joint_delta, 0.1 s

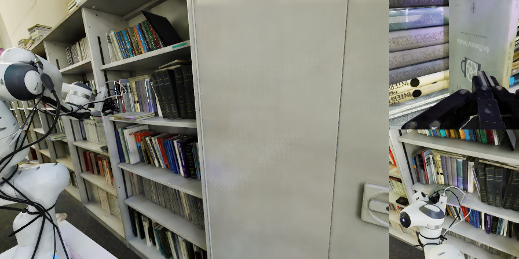R joints 54 -18 -18 -126 -77 143 -4, 564 286 512, 90 -2 -44, -44 -1 -90, 0. Camera -131 -813 611, 79 58 -21, 58 -81 -8

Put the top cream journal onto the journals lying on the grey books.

R496487504483487502522500
